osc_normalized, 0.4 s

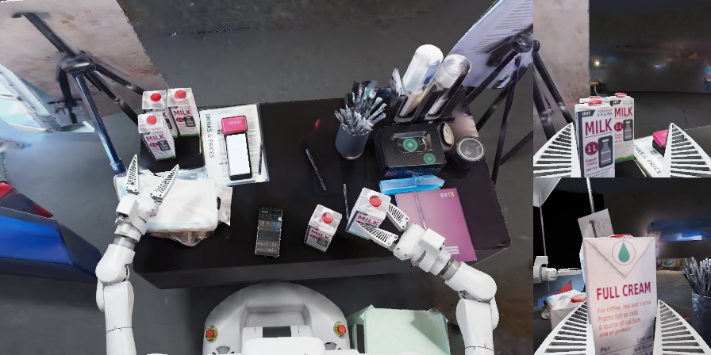R 415 -262 204, 66 76 -1, 75 -66 -4, 84. L 593 347 187, 96 -28 0, -28 -96 -1, 118. Camera 27 20 1324, 41 0 -91, -3 -100 -1

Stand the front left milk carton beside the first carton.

[-0.030, 0.038, -0.269, 0.000, 0.001, 0.000, 0.27, 0.125, 0.161, -0.115, 0.003, 0.005, 0.071, -1.00]
